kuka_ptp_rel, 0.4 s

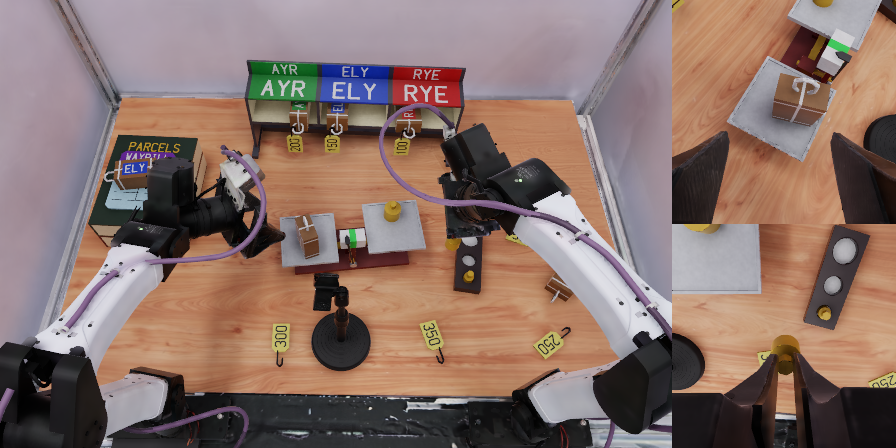R joints 29 80 78 -61 9 21, 274 -174 205, 47 6 -88, 11 -99 -1, 13. L joints -11 68 44 -10 43 20, 300 144 185, 48 -78 -41, -83 -55 8, 74. Camera -164 16 965, 50 1 -86, 2 -100 0

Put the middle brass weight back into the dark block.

R: PTP_REL {A1 -11.89, A2 1.86, A3 -15.57, A4 22.43, A5 -4.00, A6 -8.41}
R: GRIP(0.0)
L: GRIP(73.6)
